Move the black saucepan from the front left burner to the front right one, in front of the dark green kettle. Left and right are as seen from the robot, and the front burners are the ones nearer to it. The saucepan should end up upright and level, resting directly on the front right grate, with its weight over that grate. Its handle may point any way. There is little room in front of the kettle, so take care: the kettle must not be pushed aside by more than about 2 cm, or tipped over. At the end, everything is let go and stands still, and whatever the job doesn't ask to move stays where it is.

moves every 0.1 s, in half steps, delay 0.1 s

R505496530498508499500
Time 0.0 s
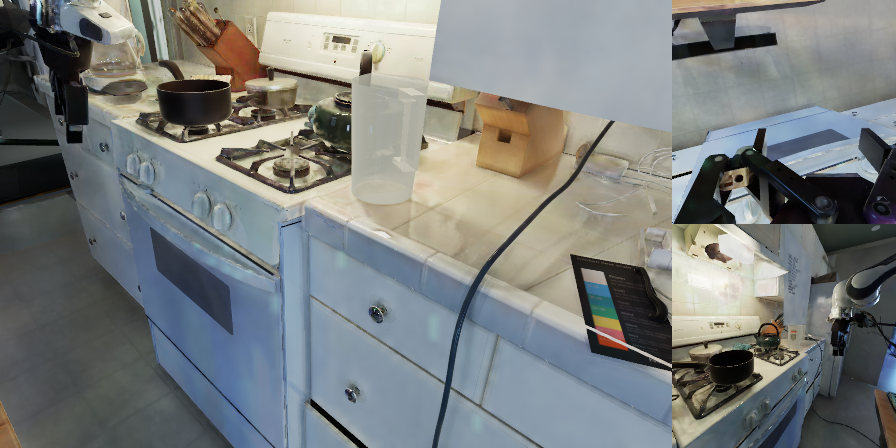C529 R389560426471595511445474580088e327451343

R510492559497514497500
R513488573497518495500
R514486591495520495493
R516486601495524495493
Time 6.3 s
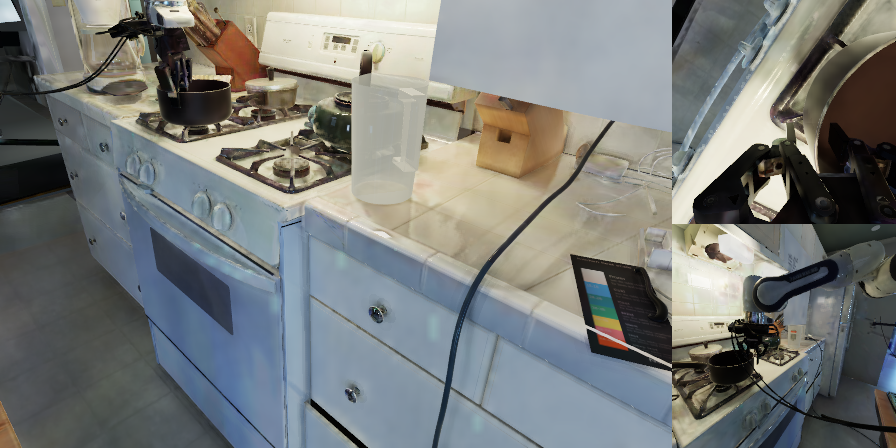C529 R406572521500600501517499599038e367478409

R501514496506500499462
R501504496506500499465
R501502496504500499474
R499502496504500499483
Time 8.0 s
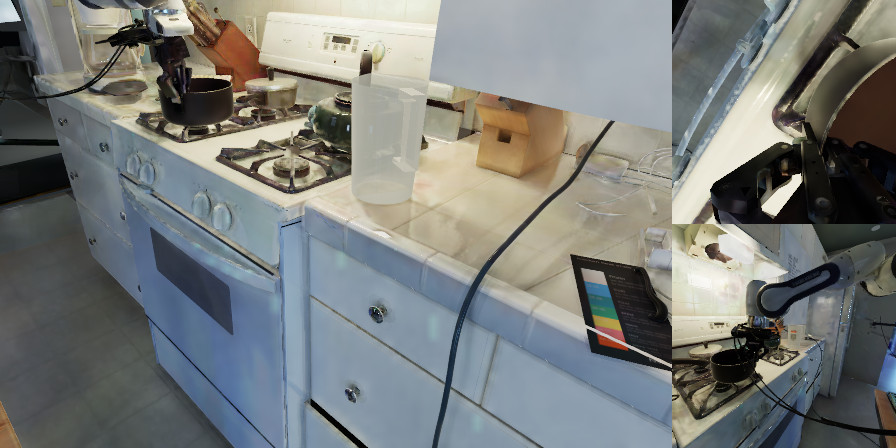C529 R406574519501600503518497598006e367477408

R498428509
R497446513
R497460515
R497466515
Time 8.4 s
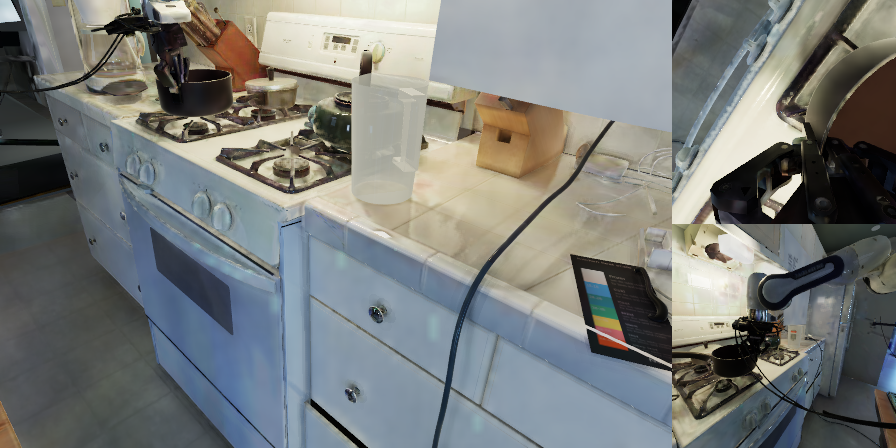C529 R406568518501600503518497598006e366475406

R497468515
R498470517
R497476515
R498486511
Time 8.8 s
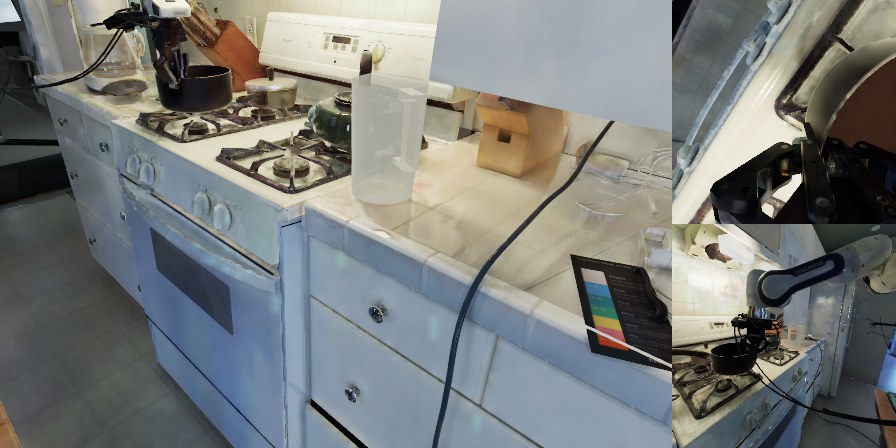C529 R406565519501600503518497598006e366475406

R498498507
R497504503
R497508503
R497508503
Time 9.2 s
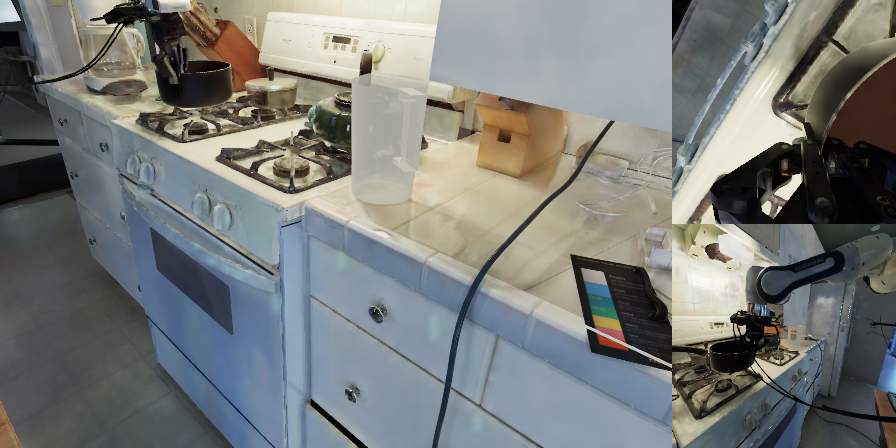C529 R406563520501600504518496598006e366475406

R499506502
R500504502
R502502501
R505500503
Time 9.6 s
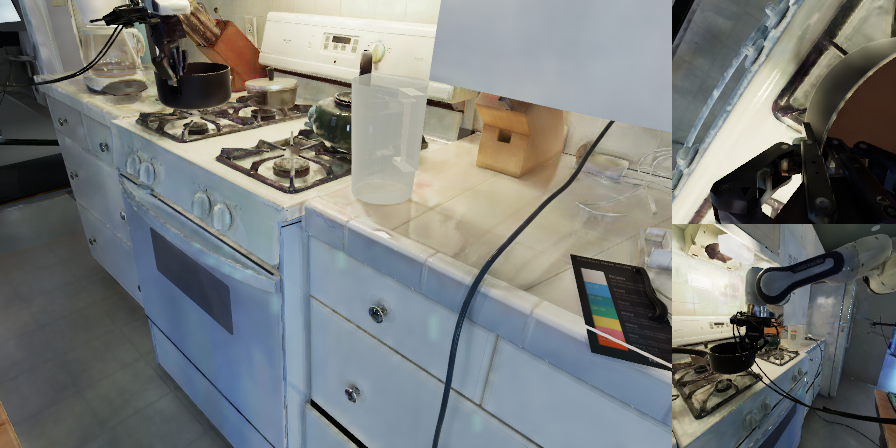C529 R405564520500600503517497598006e366475407

R505498503
R503498503
hold
hold
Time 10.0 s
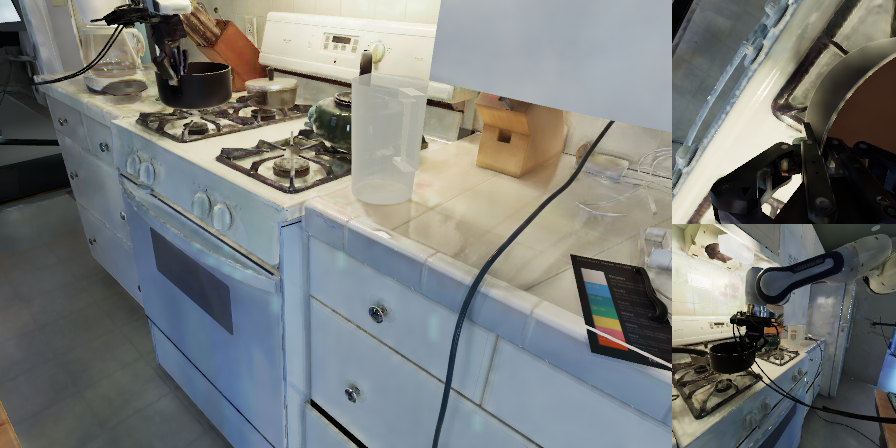C529 R406564520501600504517496598006e366475407

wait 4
R521500476
R540500453
R543500449
R549498431
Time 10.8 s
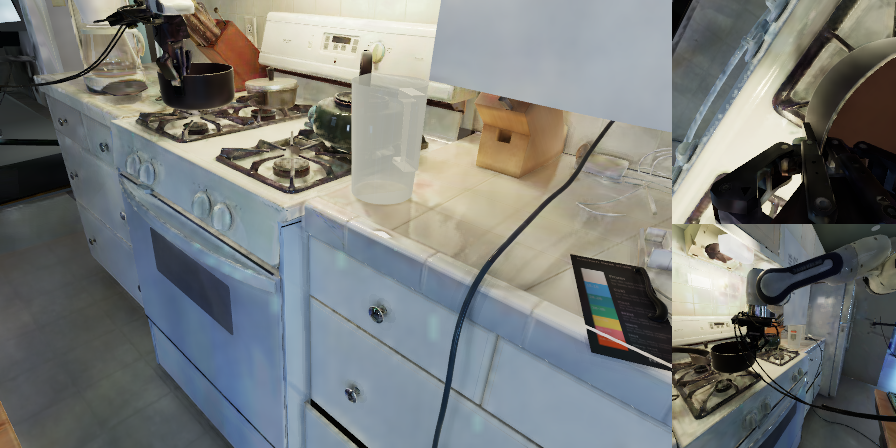C529 R409565519501600503517497598006e366475406

R551496420
R550494410
R535494424
R534494420
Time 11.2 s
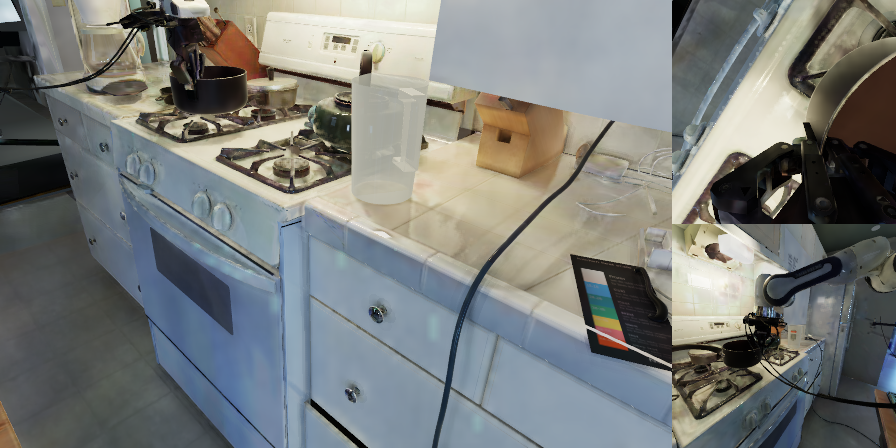C529 R419565511500600503517497598006e368473402

R534494418
R540496410
R531496423
R532496420
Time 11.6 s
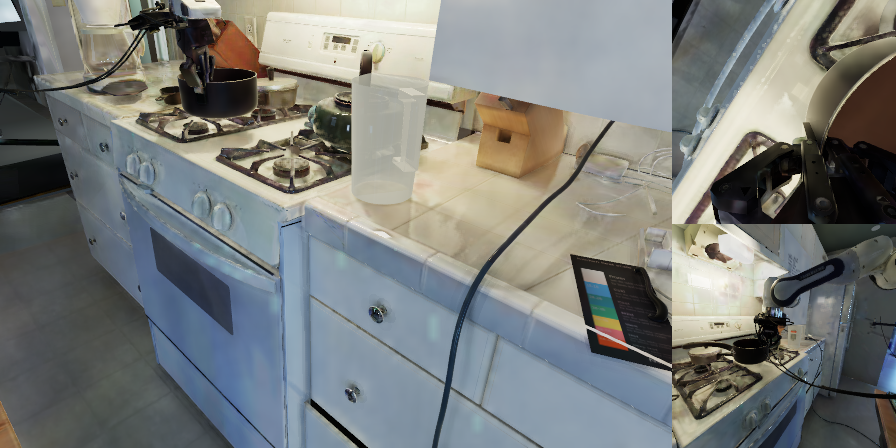C529 R426565502500600503518497598006e369470398

R534496420
R541496412
R529496425
R531496423
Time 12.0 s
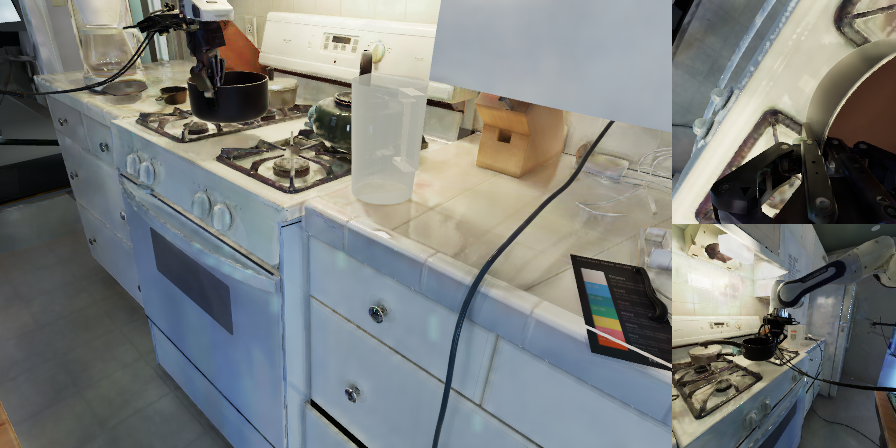C529 R434565492500600503518497598006e370467394

R532496420
R537496415
R528496428
R529496425
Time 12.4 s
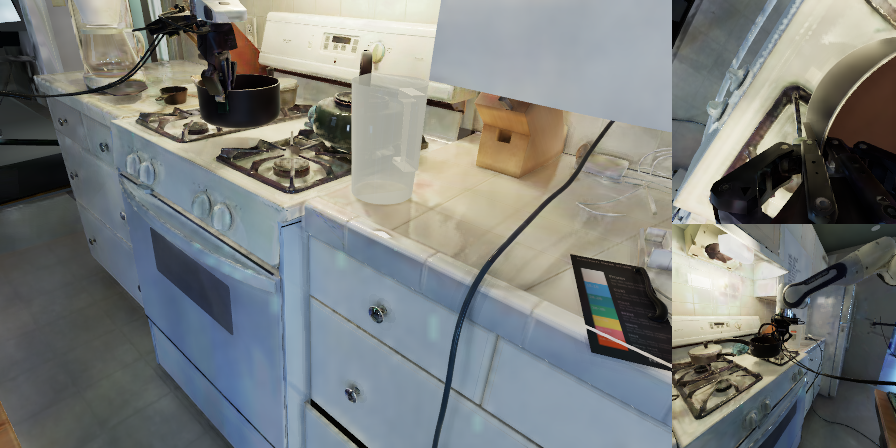C529 R442565483500600503518497598006e370466390

R531496425
R538496417
R526496430
R530496427
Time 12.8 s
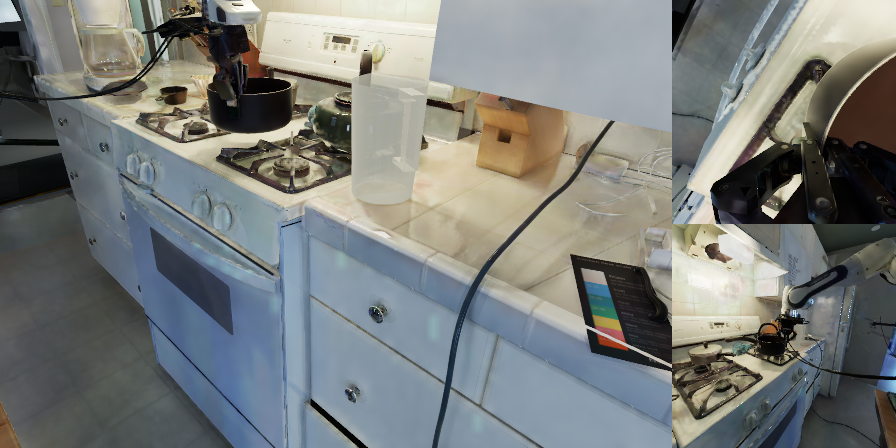C529 R450565474500600503518497598006e371465387

R532498427
R537498421
R525498434
R520510440
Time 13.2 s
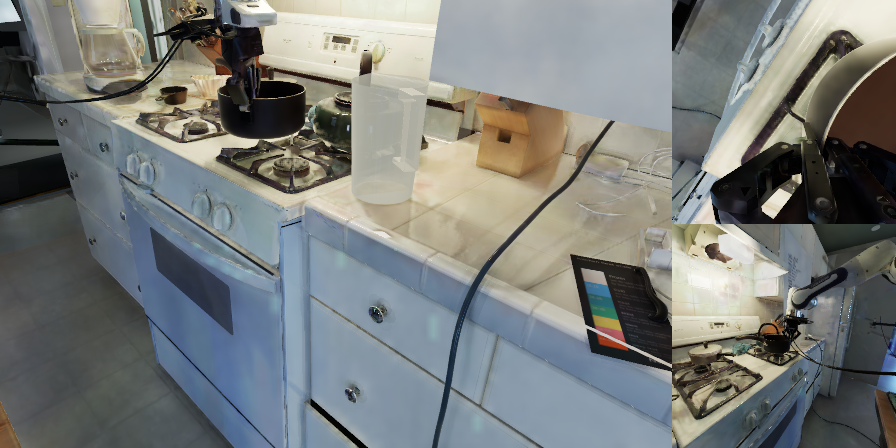C529 R458565465500600503518497598006e373464385

R513520450
R508526455
R504526458
R500520467
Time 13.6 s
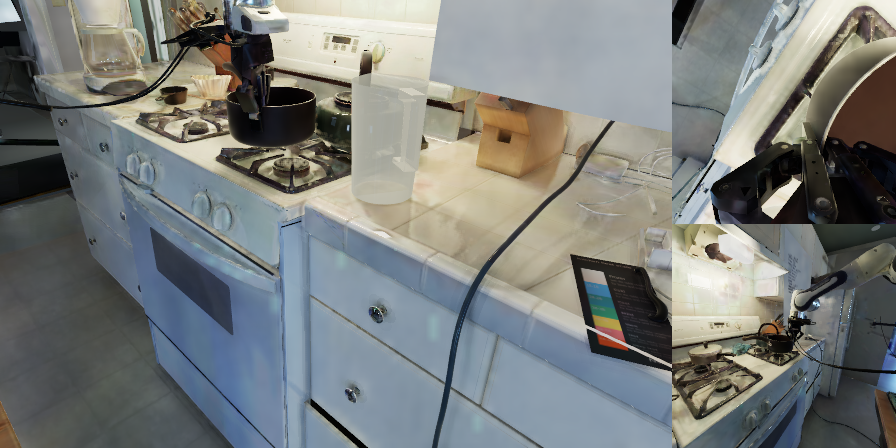C529 R463567458501600503518497598006e374464383

R497522478
R492524485
R489526490
R489528490
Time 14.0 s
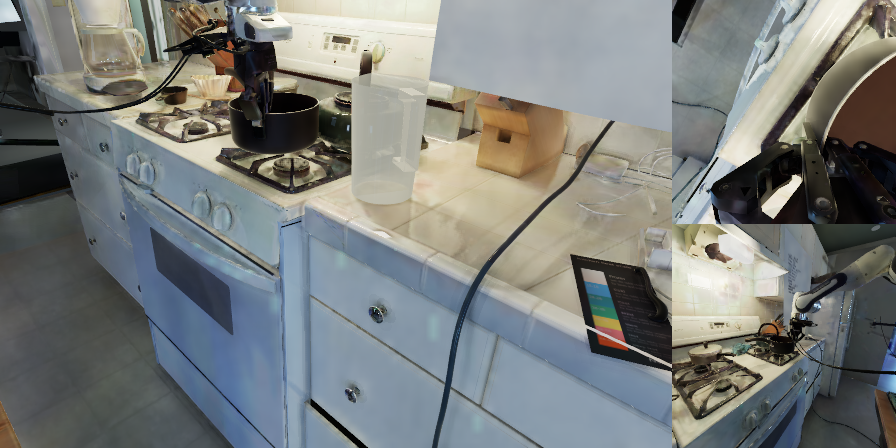C529 R464569455501600503518497598006e375464383

R491528490
R491526490
R491522490
R491516490
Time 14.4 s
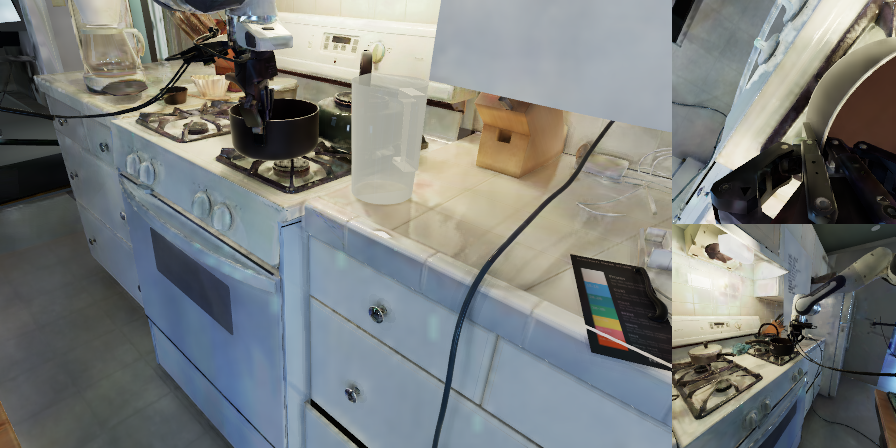C529 R464572455501600503517497598006e375465383

R489512490
R489508490
R489506490
R489506490
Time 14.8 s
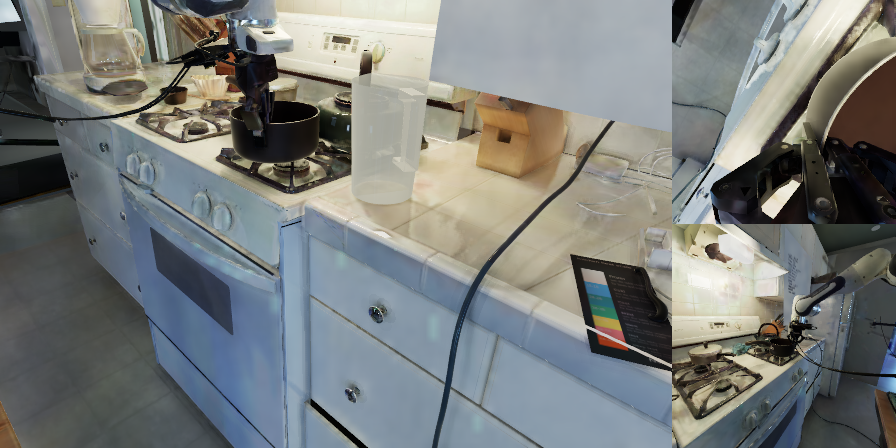C529 R464573455501600503517497598006e376465383

R489506490
R487504491
R488500493
R488498495
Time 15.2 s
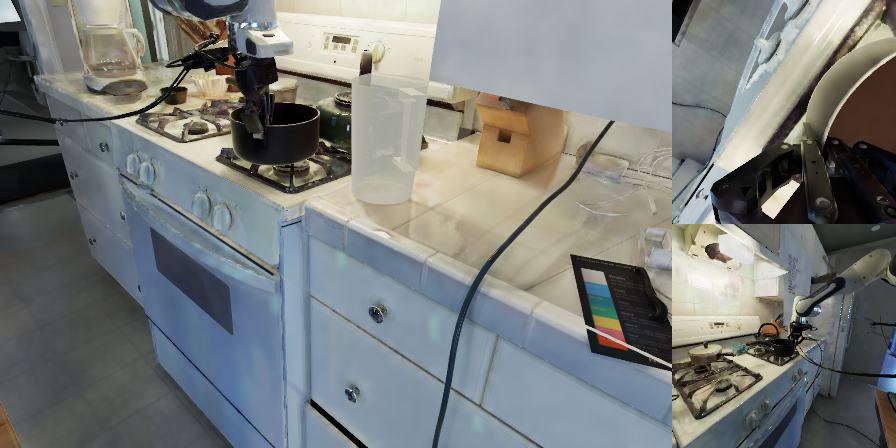C529 R464574455501600504518496598006e376465383

R489498496
R493498498
R496498499
hold
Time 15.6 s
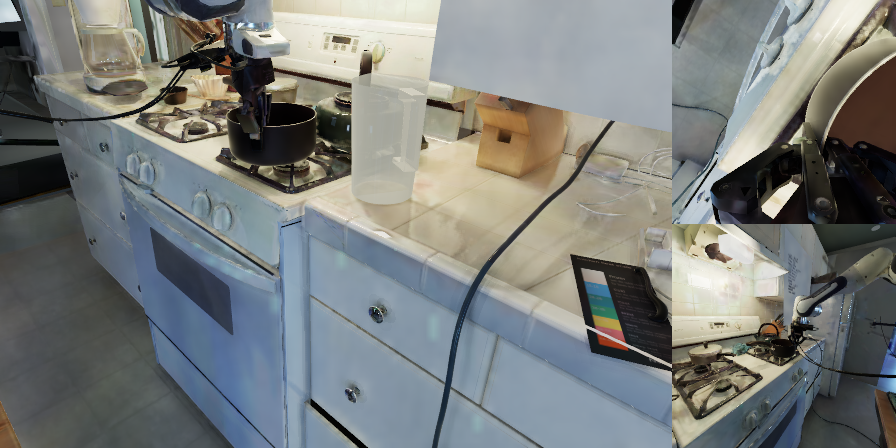C529 R463574454500600504517496598006e375464382

hold
R504498501
R504498501
R504498501
R504498501
R502498501
R502498501
R502498501
R502498501500500500526
R502498501498500500526
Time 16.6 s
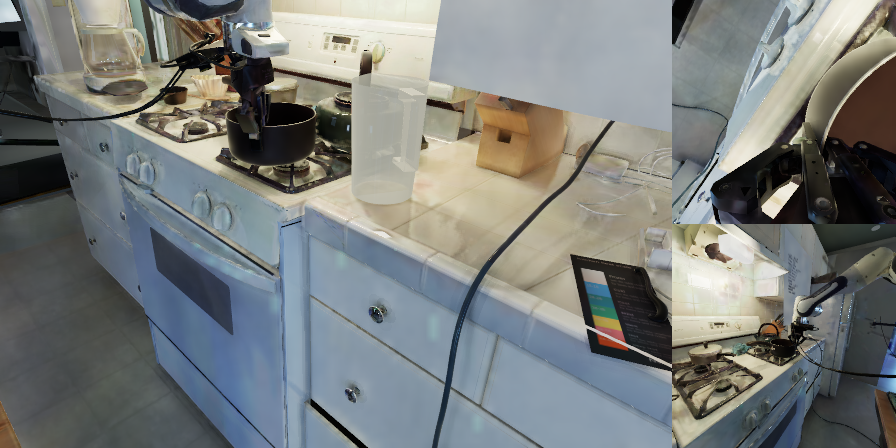C529 R463574454501600504517496598006e375464382

R502500501498500500525
R497510497497500503516
R492520494495500505508
R492522494495500505500
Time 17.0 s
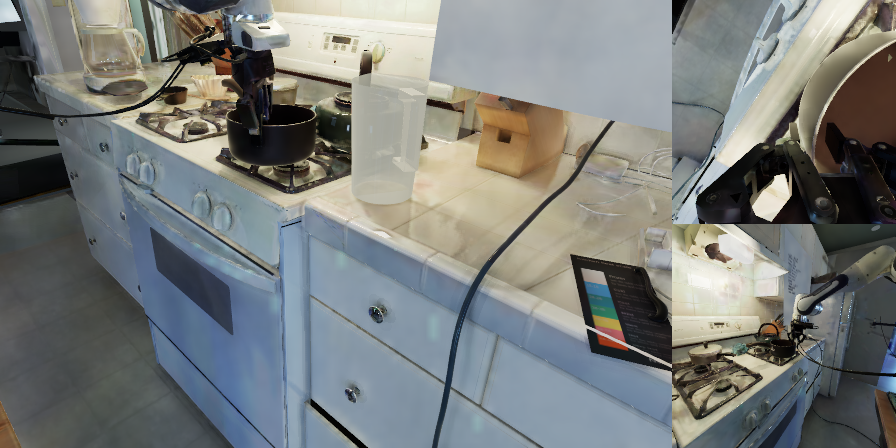C529 R464571455502600505517494598032e374464382

R495520495
R497516497
R500508498
hold
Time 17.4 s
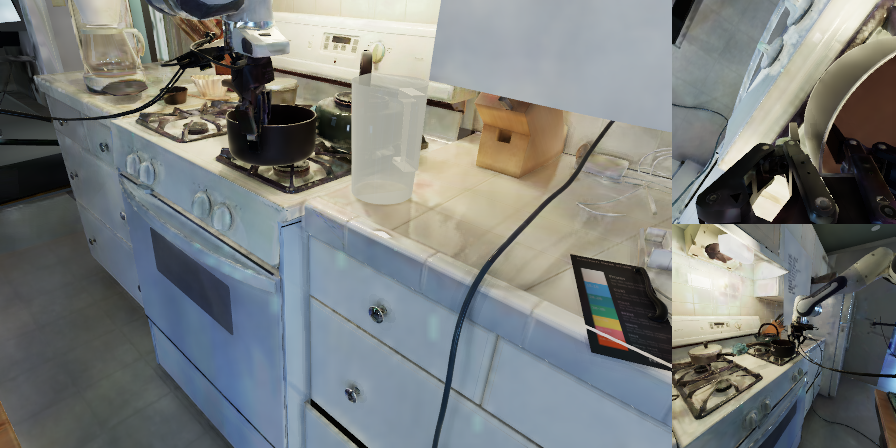C529 R463574454500600504517496598032e375464382

R502496501
R504494501
R504464501
R502436501
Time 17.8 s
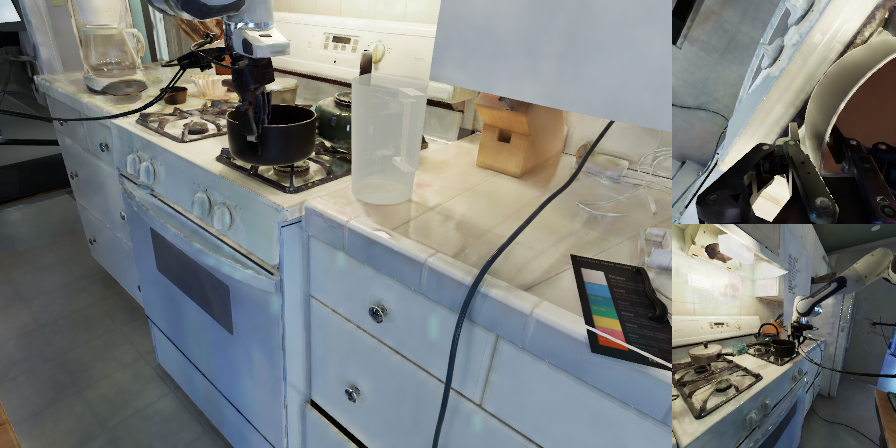C529 R463574454500600504517497598032e375464382

R501402498
R498378490
R490378467
R485388446
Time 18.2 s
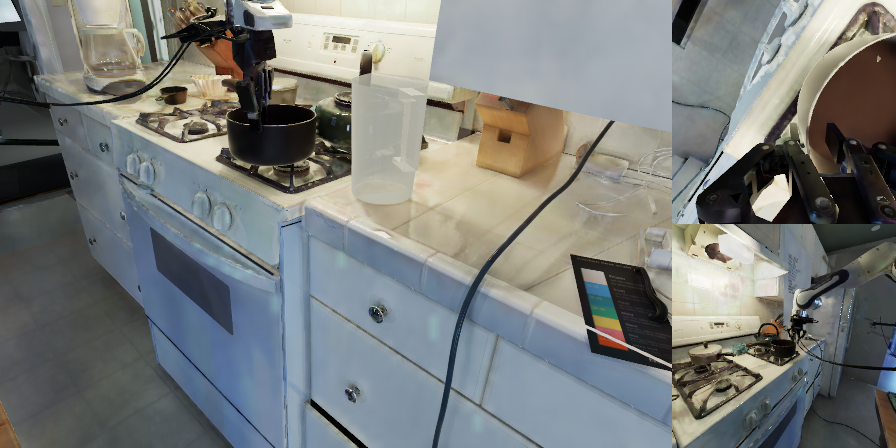C529 R463562454500600503517497598032e373463381

R488426449
R491462461
R491490478
R488506486
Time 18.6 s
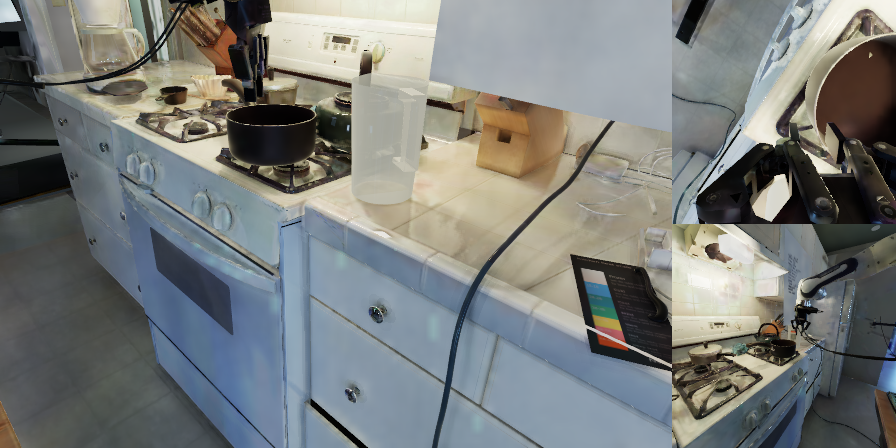C529 R463549449500600503518497598032e369459377

R489510488
R489508490
R492504492
R497498495
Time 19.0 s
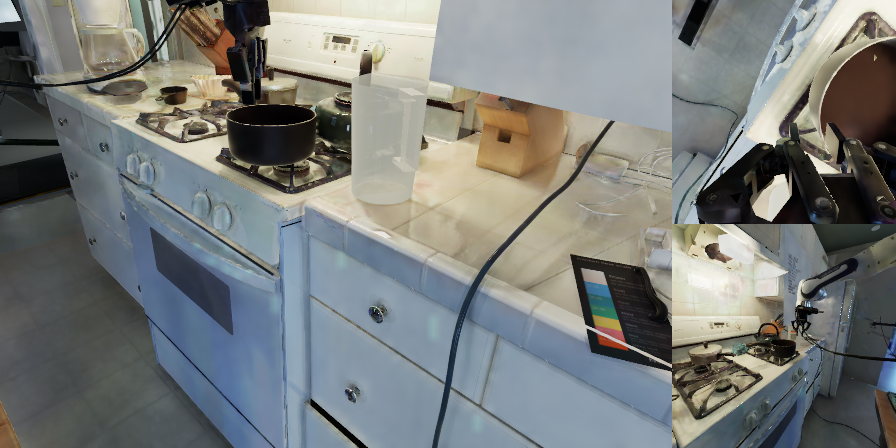C529 R462550448499600502517498598032e368459376

R500496498
R500496502
R501498504
R501502506
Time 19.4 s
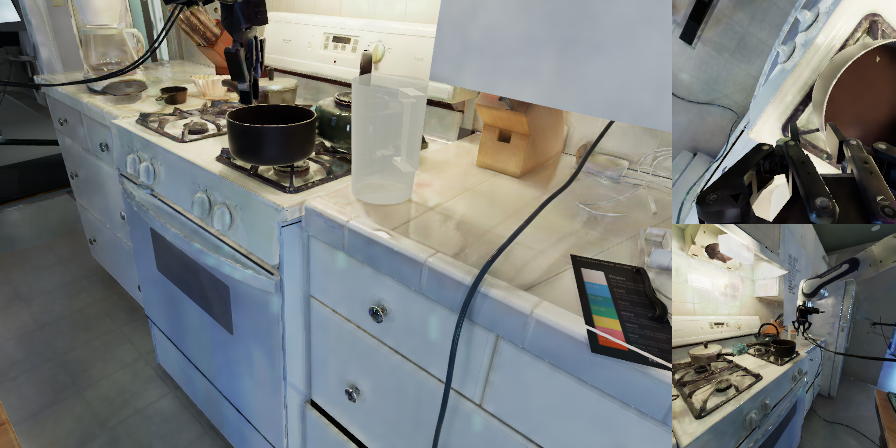C529 R462550447500600503517497598032e367458375

R501502506
R501502504
R501502504
hold
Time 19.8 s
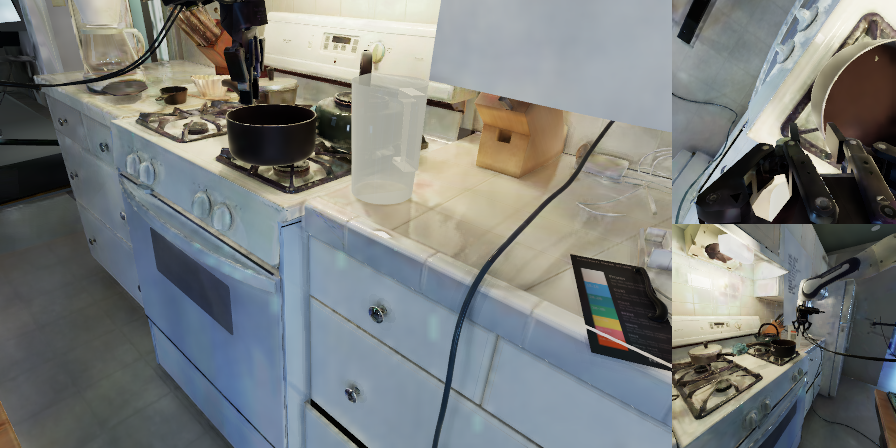C529 R462550448500600503517497598032e367458375

hold
hold
hold
hold
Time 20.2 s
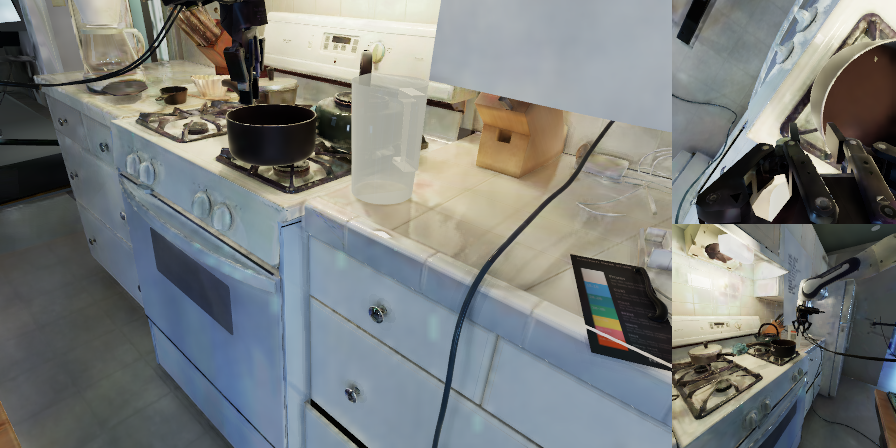C529 R462550448500600503517497598032e367458375

hold
hold
hold
hold
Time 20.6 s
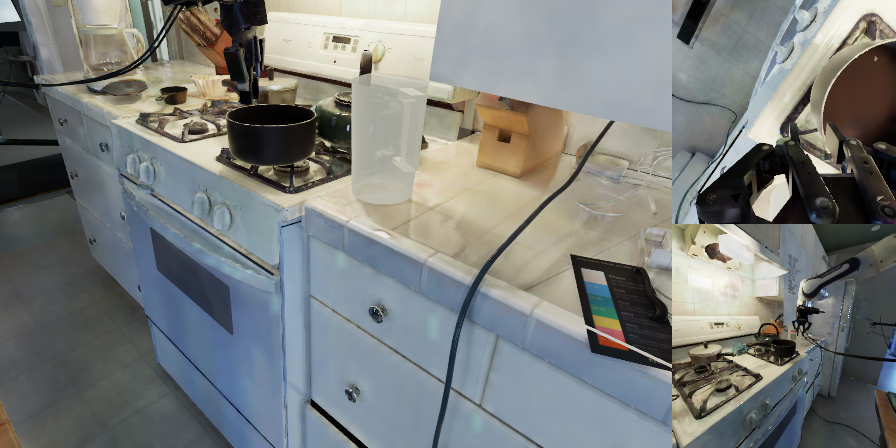C529 R462550448500600504517496598032e367458375

hold
hold
hold
hold
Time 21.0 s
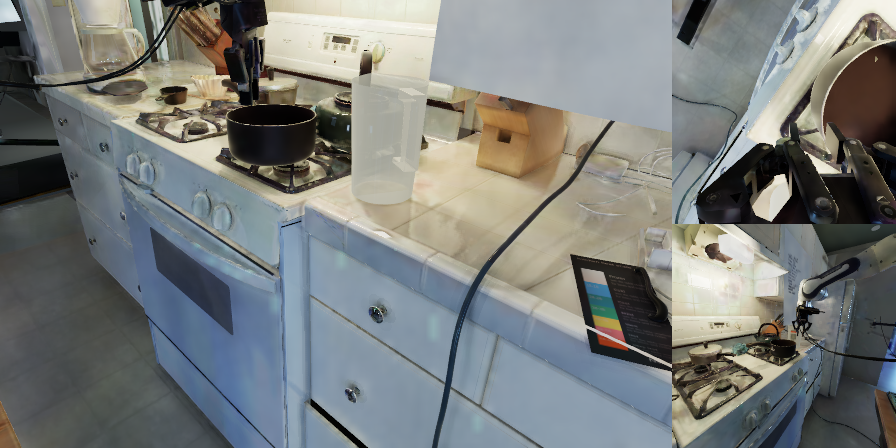C529 R462550448500600503517497598032e367458375

done
